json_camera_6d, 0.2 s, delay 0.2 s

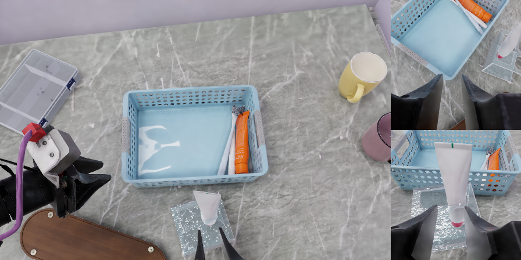R 27 189 601, -15 -90 41, 99 -13 7, 35. L -159 68 560, 74 -35 57, 62 69 -38, 26. Camera 743, 0 -39 -92
{"right": {"position": [0.027, 0.189, 0.601], "rotation": [0.013, -0.416, -0.909, 0.989, -0.128, 0.072], "gripper": 0.035}, "left": {"position": [-0.159, 0.068, 0.560], "rotation": [0.266, -0.632, -0.728, 0.615, 0.693, -0.376], "gripper": 0.026}}

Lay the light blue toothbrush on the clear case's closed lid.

{"right": {"position": [0.059, 0.181, 0.593], "rotation": [0.004, -0.498, -0.867, 0.993, -0.103, 0.064], "gripper": 0.035}, "left": {"position": [-0.120, 0.024, 0.581], "rotation": [0.278, -0.732, -0.622, 0.776, 0.553, -0.304], "gripper": 0.026}}
